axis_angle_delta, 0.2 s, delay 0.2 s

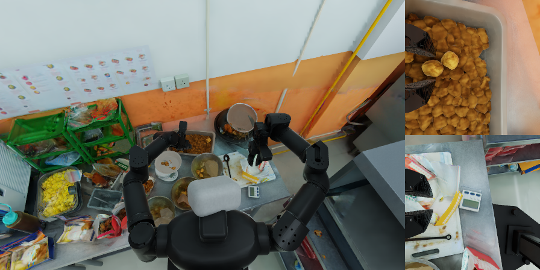R 410 -260 194, -22 -2 -97, -10 99 0, 19. L 633 140 33, 40 -6 -91, -15 -99 -1, 37. Camera -114 29 1268, 56 -1 -83, -2 -100 -1

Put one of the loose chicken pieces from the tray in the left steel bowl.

right position: 0.0 0.0 0.0; rotation: 0.47 0.28 -0.84 0.1; gripper: 2.0
left position: 0.0 -0.1 -0.2; rotation: -0.26 0.41 0.88 0.1; gripper: 2.4
